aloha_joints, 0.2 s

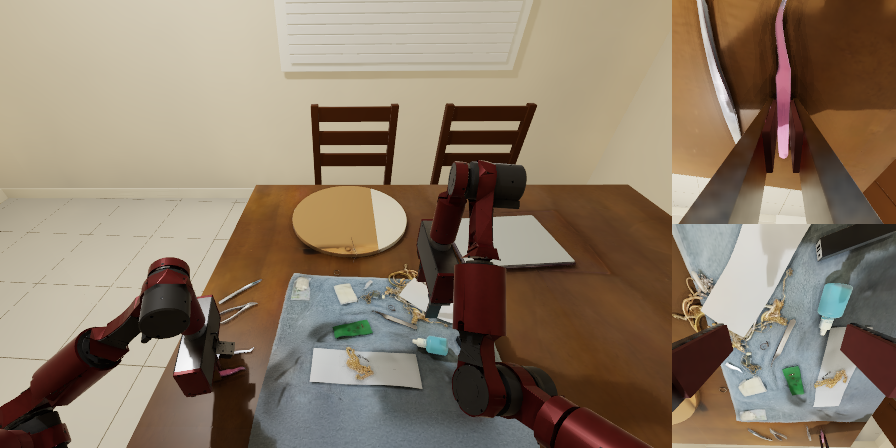R joints 151 -112 -74 -73 -31 128 83, 546 -197 112, 1 1 -100, -100 3 -1, 92. L joints -117 -82 146 -119 -33 124 9, 426 254 20, -1 0 -100, -99 -17 1, 9. Torso joints 502. Base. Camera 91 0 662, 79 0 -61, -1 -100 -1
[-2.039, -1.425, 2.541, -2.073, -0.573, 2.164, 0.159, 0.10, 2.630, -1.956, -1.293, -1.271, -0.549, 2.232, 1.441, 1.00, 0.502, 0.000, 0.000, 0.000]

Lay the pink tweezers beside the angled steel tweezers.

[-2.027, -1.434, 2.532, -2.069, -0.557, 2.169, 0.173, 0.00, 2.630, -1.956, -1.293, -1.271, -0.549, 2.232, 1.441, 1.00, 0.502, 0.000, 0.000, 0.000]
